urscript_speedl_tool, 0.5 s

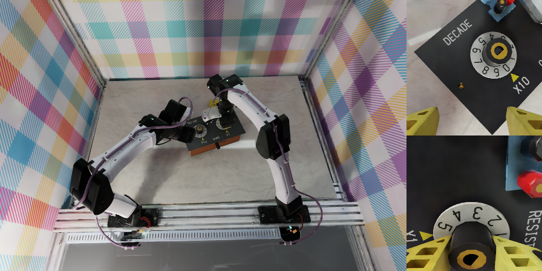R 88 837 548, 2 100 4, -26 -3 97, 32. L -82 790 464, 28 86 43, 91 -10 -40, 55. Camera 959, -1 87 49, 100 1 0

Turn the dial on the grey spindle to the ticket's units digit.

speedl(in_tool([-0.002, 0.000, 0.000, 0.00, 0.00, 0.00]), a=5) # right
rq_move(255) # right
speedl(in_tool([0.000, 0.000, 0.000, 0.00, 0.00, 0.00]), a=5) # left
rq_move(113) # left
